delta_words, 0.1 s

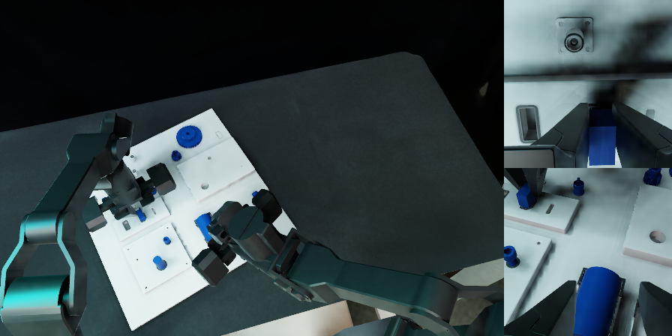R -76 703 266, -62 55 56, 67 -1 75, 30. L -256 774 322, 1 100 -1, 86 0 52, 9. Camera 807, -1 88 48, 100 2 0

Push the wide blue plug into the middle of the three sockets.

R right 0 tipaway 0 close 1 L down 5 tipaway 0 close 9
